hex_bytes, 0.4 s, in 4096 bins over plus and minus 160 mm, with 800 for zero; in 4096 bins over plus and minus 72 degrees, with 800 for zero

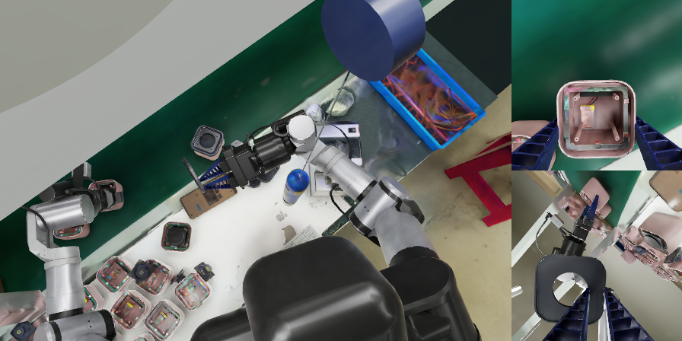R -136 913 218, -92 19 -34, 37 70 -61, 21. L -447 1059 213, -6 92 38, 99 0 16, 83. Camera 1112, 0 96 27, 100 0 0

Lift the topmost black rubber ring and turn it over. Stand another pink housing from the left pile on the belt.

7E97F28128107F781EFFF7AB7F78B880080080097D
